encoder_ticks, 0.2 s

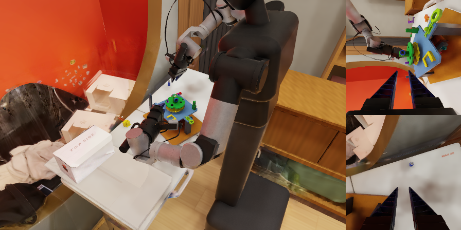R joints -82 -51 95 -96 -53 57 8, 457 -189 101, 42 -10 -90, -27 -96 -2, 32. L joints -5 35 -2 -80 121 78 -78, 317 131 188, 17 -98 -12, -6 11 -99, 33. Camera -172 843 942, 38 -62 -68, -85 -53 0
1120,1466,3134,961,1443,2697,2136,32,1992,2442,2024,1142,3429,2941,1159,33

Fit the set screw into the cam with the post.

1158,1529,3136,1131,1449,2667,2148,32,1992,2442,2024,1142,3429,2941,1159,32
